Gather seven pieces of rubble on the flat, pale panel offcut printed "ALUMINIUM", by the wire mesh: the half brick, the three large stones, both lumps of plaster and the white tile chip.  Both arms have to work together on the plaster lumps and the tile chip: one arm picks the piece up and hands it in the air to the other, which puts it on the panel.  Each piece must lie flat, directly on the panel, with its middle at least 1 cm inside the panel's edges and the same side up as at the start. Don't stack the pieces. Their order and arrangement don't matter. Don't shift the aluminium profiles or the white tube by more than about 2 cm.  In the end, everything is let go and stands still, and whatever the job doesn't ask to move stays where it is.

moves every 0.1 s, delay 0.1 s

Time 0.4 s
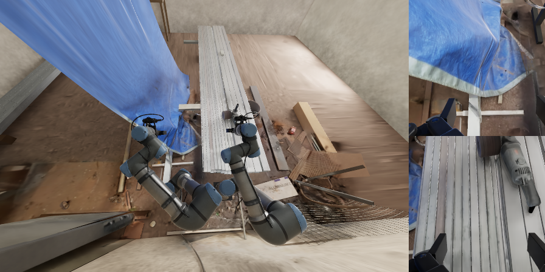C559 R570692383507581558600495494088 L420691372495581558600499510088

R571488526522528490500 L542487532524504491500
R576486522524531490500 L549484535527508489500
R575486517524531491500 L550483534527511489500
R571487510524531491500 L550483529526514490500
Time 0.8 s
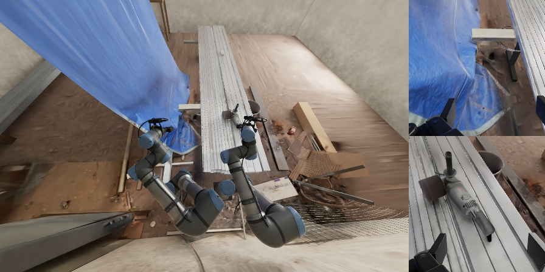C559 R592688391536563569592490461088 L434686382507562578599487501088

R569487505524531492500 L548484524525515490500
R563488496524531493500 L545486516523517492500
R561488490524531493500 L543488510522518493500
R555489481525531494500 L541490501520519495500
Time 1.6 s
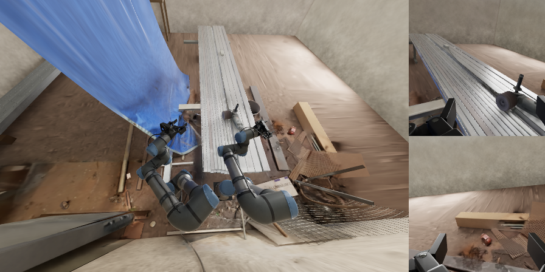C559 R636679383591513540537524410088 L466677389552511584585485449088

R533500458528528497500 L533501477515520504500
R528502455529528498500 L532505472515521507500
R524503455530527498500 L530509470515521509500
R520507454531526498500 L529515465514522512500
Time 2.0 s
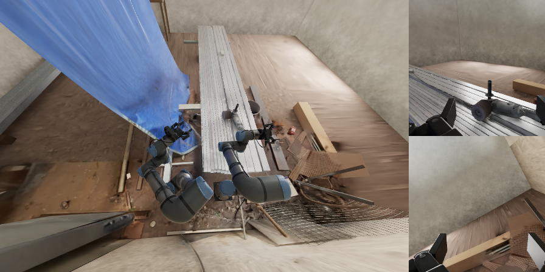C559 R647679368600500508507555417088 L478678380572500569569503428088

R518510454531525498500 L527520464513522515500
R515514454531525498500 L524525463513522517500
R512516455532525498500 L522527464513522519500
R510519456532525498500 L517532466512521520500
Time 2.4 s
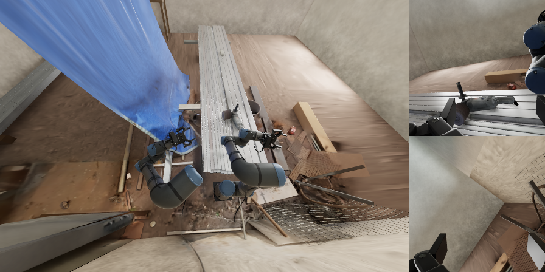C559 R654683351597501476486583447088 L488685367588506547544527414088

R508521457532525497500 L515534467511521521500
R507523459531525497500 L510539469510520522500
R506524460532525497500 L507540470510521522500
R505526462531525497500 L503543472509520523500
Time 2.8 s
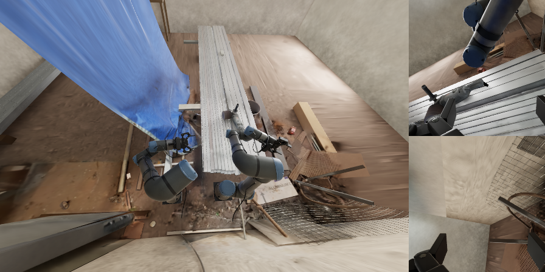C559 R657691333583516447479598496088 L493700353593529522505549413088

R504527463531525497500 L501543473509520523500
R503528465530526496500 L497545475508520523500
R503529466530527496500 L495545477508520523500
R503529468529528496500 L492546480507519523500
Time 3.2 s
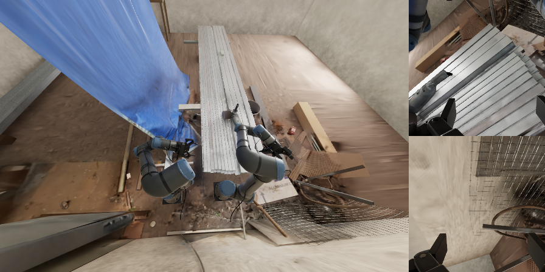C559 R658702320564536432489591539088 L492717344584554503468554422088

R502530470529528496500 L490546482507519523500
R502530471528528496500 L486548484506519523500
R502530472527529496500 L485548486506518523500
R503529474526530496500 L481550489505518524500
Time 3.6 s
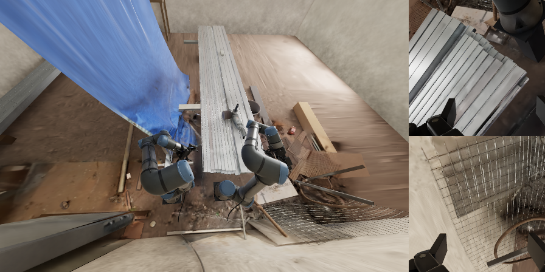C559 R659711310544556430510574566088 L489732338567574492440548436088

R502529475526531496500 L479551491505518524500
R503529477526531496500 L474553495503517525500
R503529477526531497500 L472555498502516526500
R504528479525532498500 L468555503499514526500
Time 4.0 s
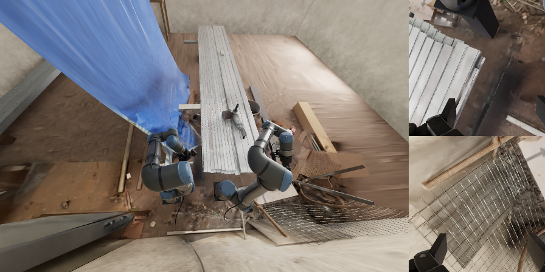C559 R660723300519579442545545577088 L479753335534592484414524456088

R504528479524532498500 L465555505497513525500
R506527481523533499500 L462552509495508522500
R506526481523533499500 L461551510494506521500
R508525481524533500500 L461548512493502519500
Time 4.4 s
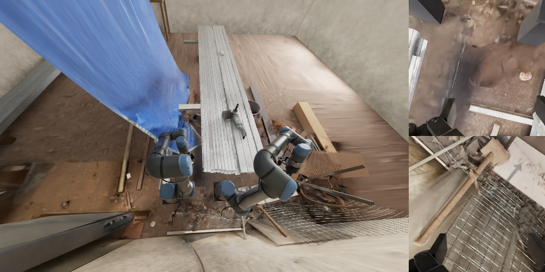C559 R661733293500594465575523561088 L466773337503597476406495467088

R508525481524532500500 L462546512492501518500
R508522483521529501500 L468537511493499514500
R507518486518526501500 L473531509495499511500
R506512490513518501500 L482520506497499506500
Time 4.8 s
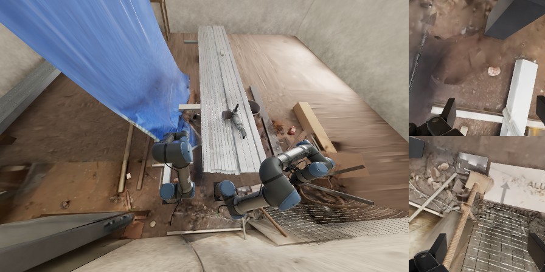C559 R663740287492599490592511537088 L455786341486594468408476469088

R505508494509512500500 L487514504498499504500
R502504497504504500500 L495506502
R501502499 L498503501
L500500501
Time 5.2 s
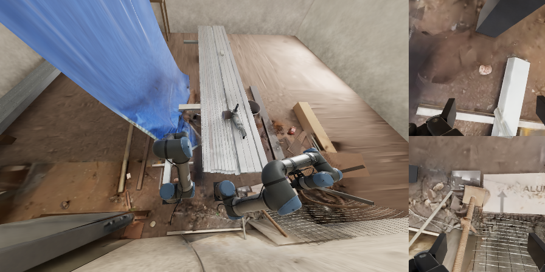C559 R665743285491600502597508525088 L450791342482592466410471469088

hold
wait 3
R496505497501499501500
R492510494502497502500
R479524485504492503500
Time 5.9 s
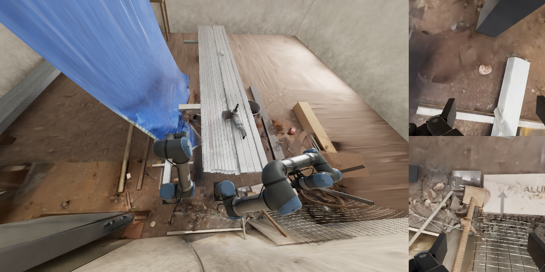C559 R664744284490599502596509526088 L450791342482592466410471468088

R471533480507488504500
R458546472509484503500
R454550469511482502500
R449554467511481499500
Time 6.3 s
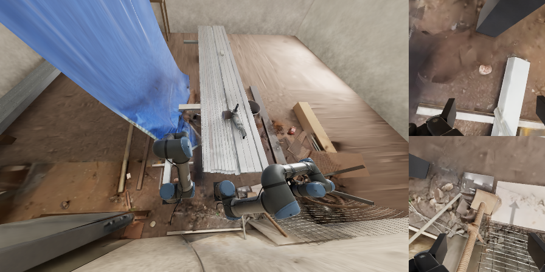C559 R650760275484598510589510544088 L450791342482592466410471468088

R449553468511482497500
R447554469509482494500
R447553469508482492500
R447552470506481490500
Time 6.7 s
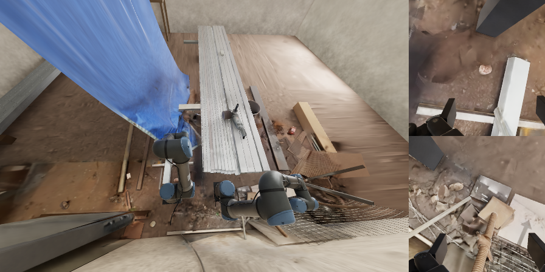C559 R631780263486597519577498564088 L450791342482592466410471468088

R446551470505482489500
R445551471502482487500
R444551471500482486500
R449544475496483486500
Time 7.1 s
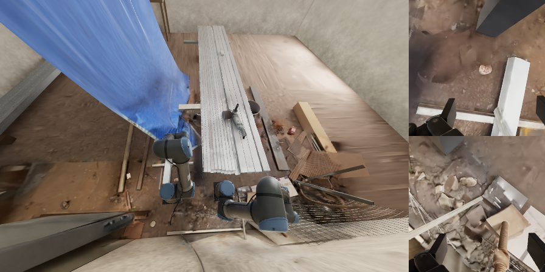C559 R614797254495598521561486578088 L450791342482592466410471469088

R454539477495485488500
R468526484495490491500
R478517489497493494500
R490507496498497497500
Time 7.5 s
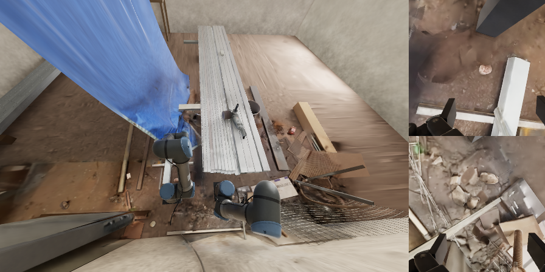C559 R598811246506599516544483588088 L450791342482592466410471468088

R496502498
hold
hold
hold
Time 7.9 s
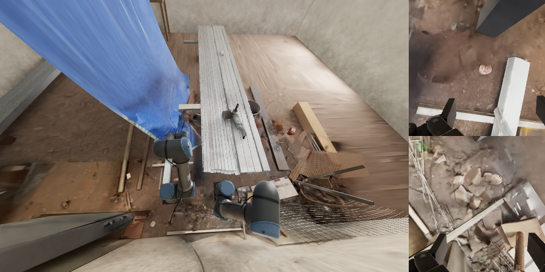C559 R597811245507599515543483589088 L450791342482592466410471468088

hold
R501502501500500501500 L498505498500497502500
R502504502 L497509496500495504500
R504511505501502504500 L494522490501489510500
R506516507502502505500 L492530486501484514500
R508524511503504508500 L488543480504478521500
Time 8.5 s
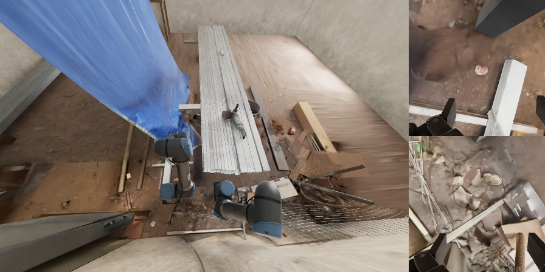C559 R598815247504599516545484588088 L449797339476590464418462458088

R509529514503504509500 L486548477506475524500
R510537517502506511500 L485552475509474526500
R510542519501506511500 L485551475511474525500
R509546521500507511500 L485550476514474524500
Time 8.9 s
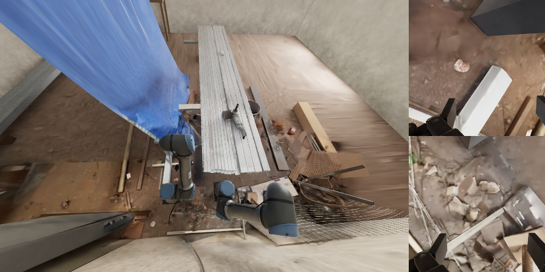C559 R602827252493598519552488584088 L443815331461584463451447431088

R507548522500508511500 L486549477516474524500
R501550522499509509500 L486548480517475523500
R497550522499509508500 L487547482518476522500
R491549522499508506500 L487548486519476521500
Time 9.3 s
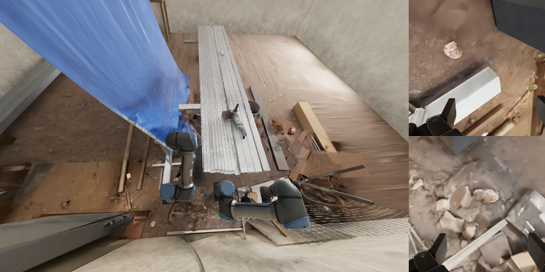C559 R603844260483597519562495578088 L438833324448578465491455411088

R490549521499508505500 L488548489519475521500
R488546518499507503500 L489551496520475521500
R489543515499506502500 L490552500520475521500
R490534511499504501500 L492551506518480519500
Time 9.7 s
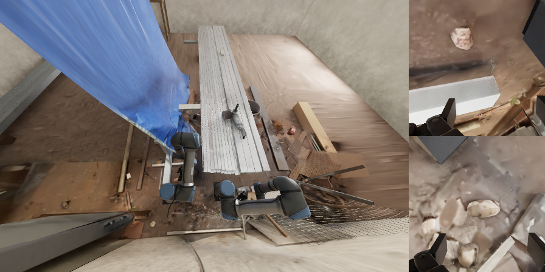C559 R600861267481596520569499572088 L434851321439572467530482406088

R492528509499503501500 L493548509515483516500
R495518506 L495535508509490509500
R496513504 L495524505504494504500
R498506502 L497510502
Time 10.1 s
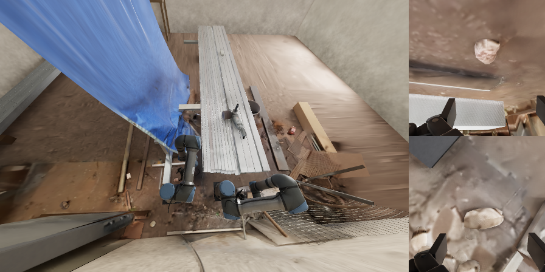C559 R598869269480596519571500571088 L432865324434567466545499411088

R499503501 L499505501
hold
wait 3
R498505501 L498505499
R497510502 L496511498
